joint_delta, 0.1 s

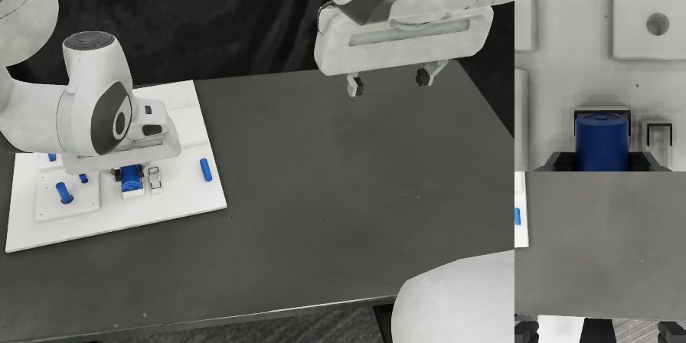R joints 0 -38 1 -158 0 120 45, 334 -242 320, 1 -2 -100, 2 -100 2, 78. L joints -11 28 -1 -134 3 162 26, 493 143 40, 0 1 -100, 8 -100 -1, 33. Camera -122 5 700, 66 -11 -75, -17 -99 0

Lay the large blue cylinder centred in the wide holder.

L498507502501500512496496
